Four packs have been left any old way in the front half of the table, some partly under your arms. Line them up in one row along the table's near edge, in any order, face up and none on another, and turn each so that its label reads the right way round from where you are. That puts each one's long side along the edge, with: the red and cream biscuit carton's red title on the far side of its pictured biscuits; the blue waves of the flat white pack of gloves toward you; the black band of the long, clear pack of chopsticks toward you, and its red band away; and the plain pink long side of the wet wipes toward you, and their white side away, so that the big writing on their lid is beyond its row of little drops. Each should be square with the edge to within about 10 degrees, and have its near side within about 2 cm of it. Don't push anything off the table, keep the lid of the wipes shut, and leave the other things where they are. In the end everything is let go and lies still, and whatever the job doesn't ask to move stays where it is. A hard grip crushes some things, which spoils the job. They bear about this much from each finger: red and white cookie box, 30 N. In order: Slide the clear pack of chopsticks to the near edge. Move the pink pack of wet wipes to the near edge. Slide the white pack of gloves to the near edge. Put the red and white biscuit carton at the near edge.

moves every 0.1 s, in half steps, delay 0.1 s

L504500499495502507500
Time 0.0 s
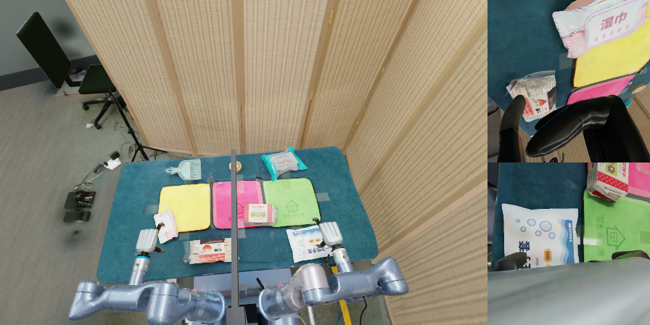C554 R581798361452583528491463593104e613720295 L400797356551578537484466593103e378717283

L512498499491506512500
L528496496483514526500
L536498494475520540500
L556494494474530554500
L567494491475540565500
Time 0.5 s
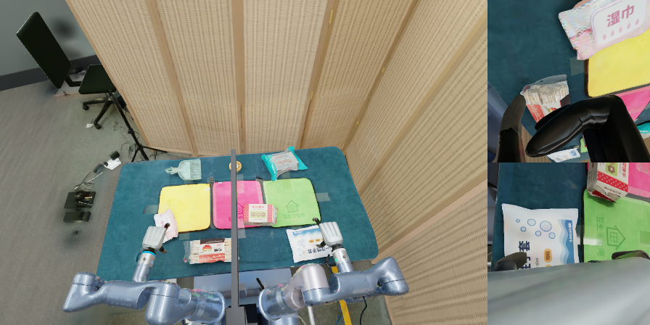C554 R581798361452583528491463593104e613720295 L406797355531593520503478597103e378709289

L587494487482558568500
L594498484489570573500
L602500481501580563500
L605502475507586551500
L594502474510592535500
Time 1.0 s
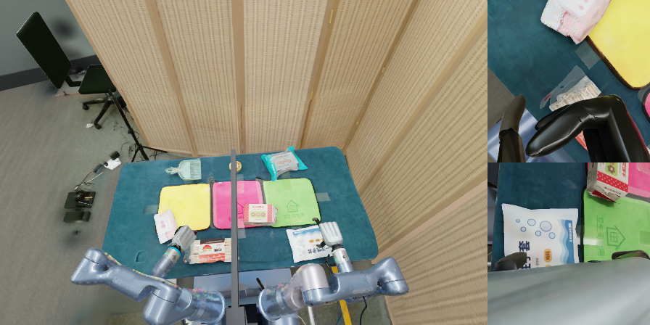C554 R581798361452583528491463593104e613720295 L425795352479597511557503582103e382705304

L594500474506592518500
L577508478505594509500
L575516476498594501500
L564532478497592505500
L562542479495588504500
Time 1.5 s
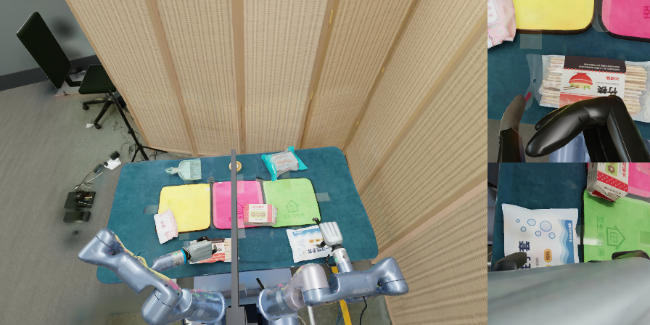C554 R581798361452583528491463593104e613720295 L449798345486593533599511509103e391697318

L556554481492576503500
L552558482492566503500
L540556483494552502500
L532552485496542501500
L520538487496528501500
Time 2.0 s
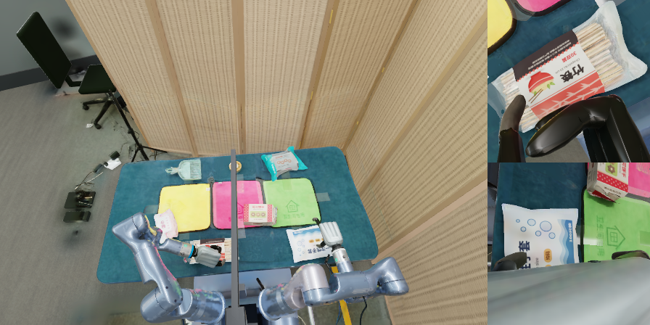C554 R581798361452583528491463593104e613720295 L460812342502595530588513454103e407705334

L515524490497518502500
L506512495498508501500
L502504499
hold
hold
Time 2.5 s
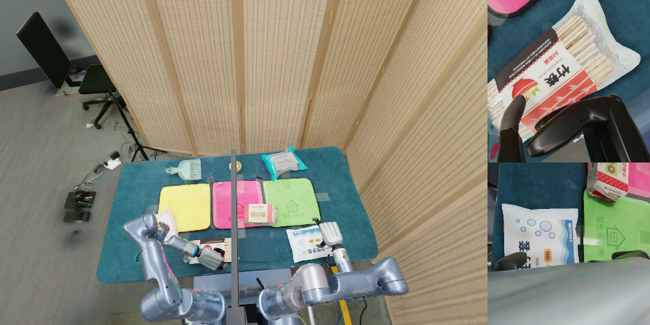C554 R581798361452583528491463593104e613720295 L463816340504596528582513445103e413711337

hold
L499506498
L499512498
L499514498
L499508498
L502508499
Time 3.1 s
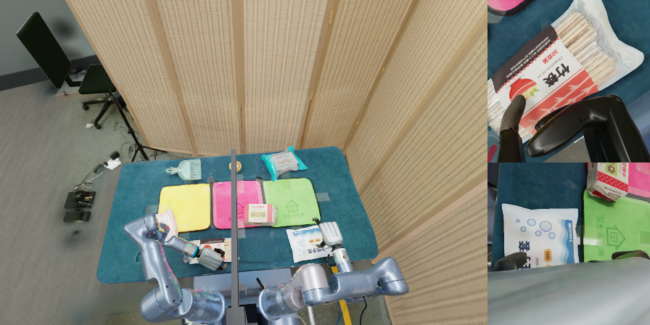C554 R581798361452583528491463593104e613720295 L463818340504596528582513445103e413712337

L500510500
L500512500
L500510500
L502510499
L500508500
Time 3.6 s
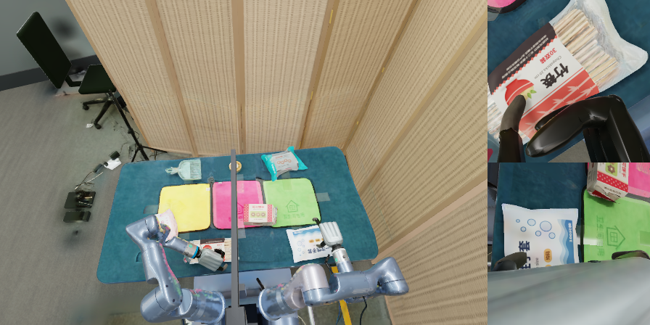C554 R581798361452583528491463593104e613720295 L463821340504596528582513445103e413715337

L500506500
L500506500
L502506499
L500504497
L500504500
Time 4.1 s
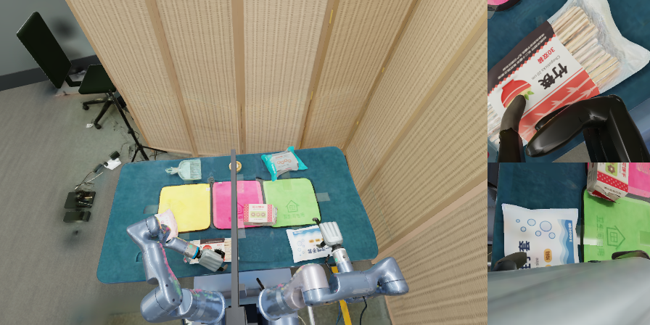C554 R581798361452583528491463593104e613720295 L463822340504596528582513445103e413717336

L500504500
L500504500
L500504500
hold
L500504500
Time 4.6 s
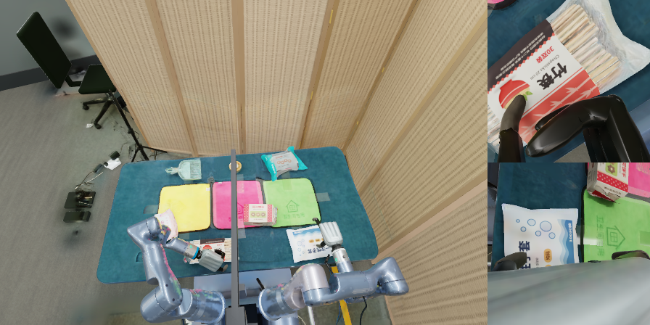C554 R581798361452583528491463593104e613720295 L463823340504596528582513445103e413717336

L500504500
L500504500
L500500500
hold
hold
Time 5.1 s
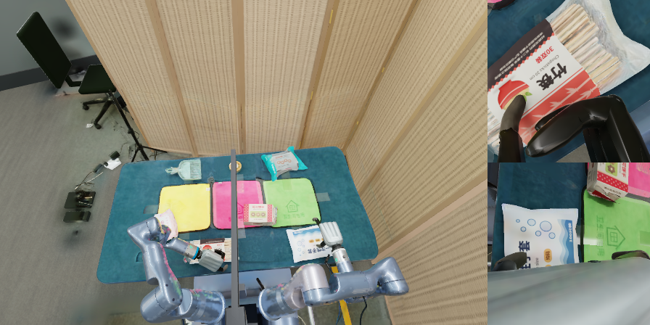C554 R581798361452583528491463593104e613720295 L463824340504596528582512445103e413718336

hold
L501498502500496500500
L502498503499492498500
L503500508499482498500
L506502513497474500500
L506502513496466501500
L508502514497462500500
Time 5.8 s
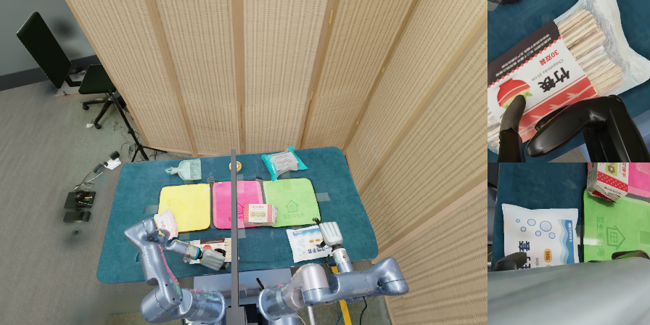C554 R581798361452583528491463593104e613720295 L464824341502596527588511454103e411718335

L507502512496458501500
L506504511497458502500
L502504509497458502500
L502504506496458501500
L499504506494458499500
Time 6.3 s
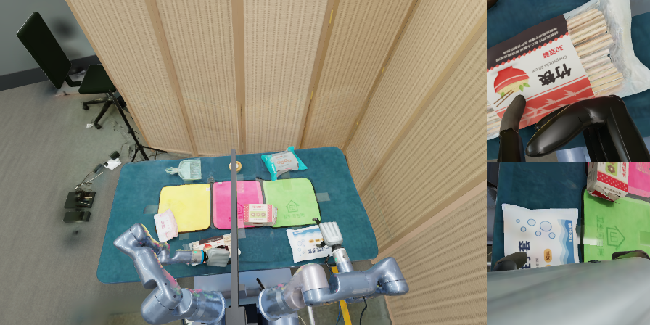C554 R581798361452583528491463593104e613720295 L466824344493597525598511485103e403718329

L498504504493458501500
L497504502493458501500
L498506501493458498500
L497508505492458496500
L494510505492456496500
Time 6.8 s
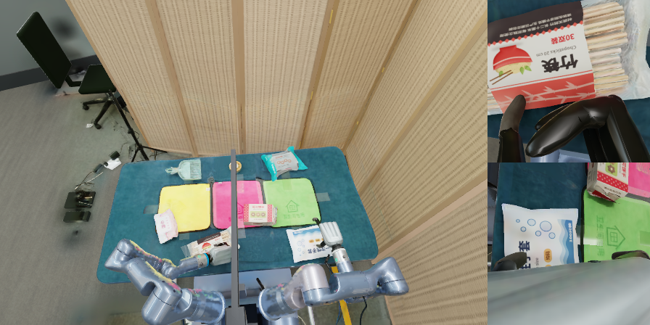C554 R581798361452583528491463593104e613720295 L466824346485597519597511522103e393727317

L491508505493460498500
L490508500493464498500
L490506503494476499500
L488506501496484501500
L490504503498492501500
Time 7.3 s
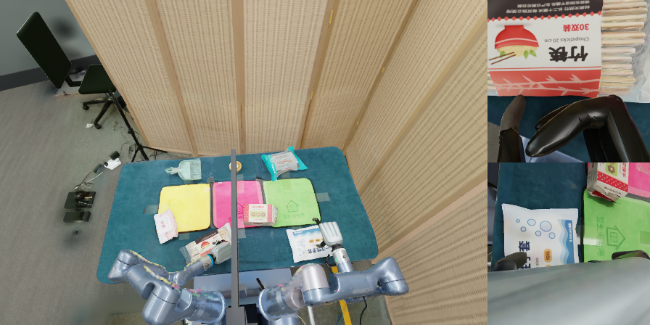C554 R581798361452583528491463593104e613720295 L466825346483598511588511545103e393734311

L491504505
L491502505
L491502505
L500500500500500500500
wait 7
L502496496
L504490492
L504470492
